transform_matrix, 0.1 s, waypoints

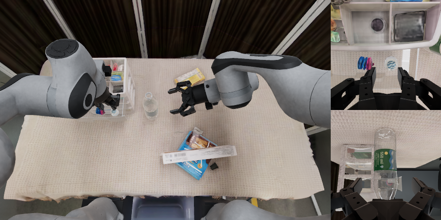R 460 -18 152, -12 90 -42, -99 -13 0, 85. L 407 228 203, -1 0 -100, 5 -100 0, 38. Camera 150 -12 841, 37 2 -93, 5 -100 0
right matrix: 0.054 -0.991 -0.121 0.460 -0.421 -0.133 0.897 -0.018 -0.905 0.002 -0.425 0.152; gripper: 0.085
left matrix: 0.998 0.055 -0.010 0.407 0.055 -0.998 0.002 0.228 -0.010 -0.002 -1.000 0.203; gripper: 0.038

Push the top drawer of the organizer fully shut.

right matrix: 0.049 -0.992 -0.116 0.460 -0.409 -0.125 0.904 -0.018 -0.911 0.003 -0.412 0.152
left matrix: 0.998 0.057 -0.001 0.351 0.057 -0.998 -0.001 0.249 -0.001 0.001 -1.000 0.226; gripper: 0.042
